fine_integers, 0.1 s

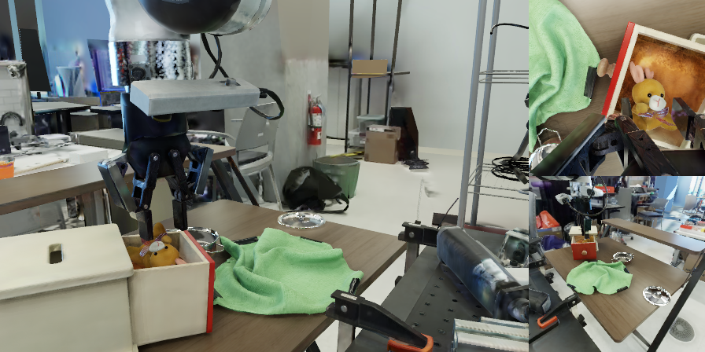R 570 184 121, -2 -1 -100, 21 98 -2, 39. Camera 161 548 315, 56 -79 -24, -82 -58 0
56993,18449,12133,-3372,-31081,217,3947

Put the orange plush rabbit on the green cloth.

57349,18554,9107,-3171,-31229,69,3987
